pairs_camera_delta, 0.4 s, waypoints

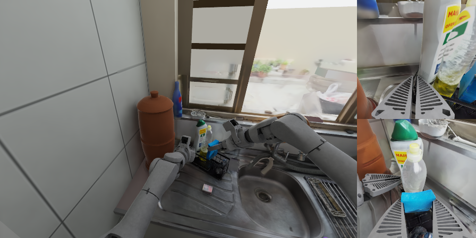R 200 153 800, -39 34 85, 83 -27 49, 68. L 75 177 869, 30 1 95, 94 17 -30, 7. Base. Camera 700, 0 -87 -50

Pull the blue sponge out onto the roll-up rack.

R: position x=+4 y=-46 z=-41 rotation rx=+3.1 ry=-0.1 rz=-1.5 grip=-6 | L: position x=-1 y=+6 z=+1 rotation rx=-0.8 ry=-0.3 rz=+0.4 grip=-1 | base forward=+0 left=+0 turn_left=+0.0
